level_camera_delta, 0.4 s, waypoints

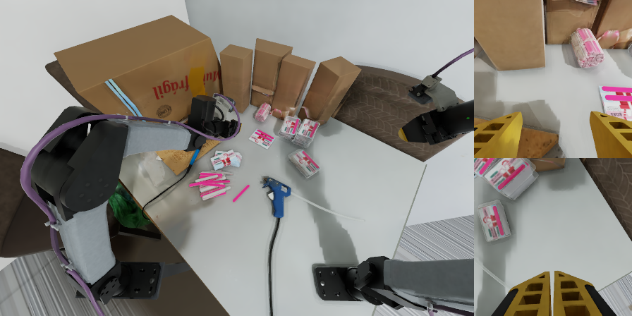R 425 328 265, -14 92 37, 94 1 33, 0. L -29 482 453, 49 51 70, 84 -5 -55, 62. Camera 547, 0 86 51, 100 0 0

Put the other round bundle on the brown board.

R500500500500500500500 L598498528509494500501
